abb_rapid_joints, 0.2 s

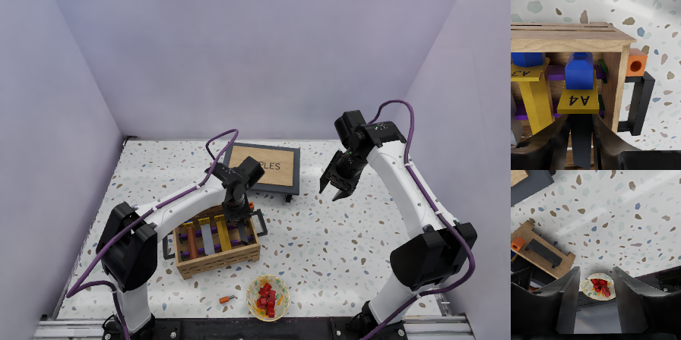R joints 13 99 105 -83 0 46, 318 -206 230, 22 6 -97, -53 -83 -17, 36. L joints -42 107 90 -59 -11 -55, 293 50 117, 29 -1 -96, 25 -97 8, 20. Camera -110 21 871, 62 -2 -78, -2 -100 2
T_ROB_R: MoveAbsJ [12.8,98.9,105.4,-83.0,0.1,45.9], vmax, fine, tool0;
T_ROB_R: g_MoveTo 35.6;
T_ROB_L: MoveAbsJ [-41.9,107.3,89.5,-58.7,-10.8,-55.3], vmax, fine, tool0;
T_ROB_L: g_MoveTo 20.0;

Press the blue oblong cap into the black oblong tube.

T_ROB_R: g_MoveTo 35.7;
T_ROB_L: MoveAbsJ [-42.3,108.4,87.9,-58.4,-12.0,-55.3], vmax, fine, tool0;
T_ROB_L: g_MoveTo 0.0;
